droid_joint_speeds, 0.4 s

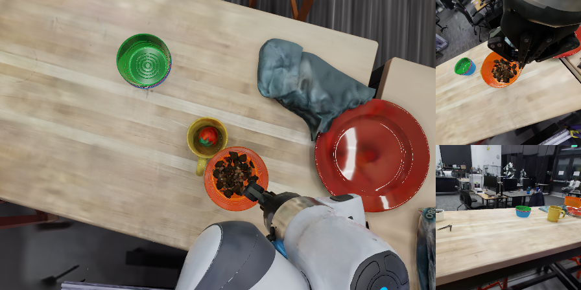R joints -31 -21 -5 -128 14 108 -8, 399 -218 172, 16 20 -97, -51 -82 -26, 2. Camera 455 -133 823, 5 0 -100, 5 -100 0

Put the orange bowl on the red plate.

[-0.11, 0.59, -0.20, 0.51, 0.08, 0.03, -0.18, 1.00]
